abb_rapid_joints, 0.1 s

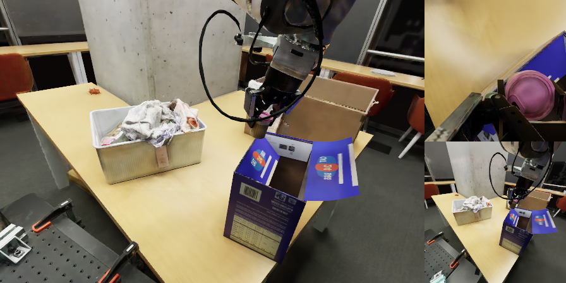R joints -29 33 1 -76 19 107 90, 663 -274 312, 14 29 -95, 82 -57 -5, 51. Camera 170 -432 549, 74 44 -52, 54 -84 6
MoveAbsJ [-29.1,33.1,0.7,-76.2,18.7,106.6,90.5], vmax, fine, tool0;
g_MoveTo 50.7;

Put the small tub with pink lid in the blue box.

MoveAbsJ [-30.3,40.6,1.0,-65.0,18.8,102.7,89.6], vmax, fine, tool0;
g_MoveTo 9.8;
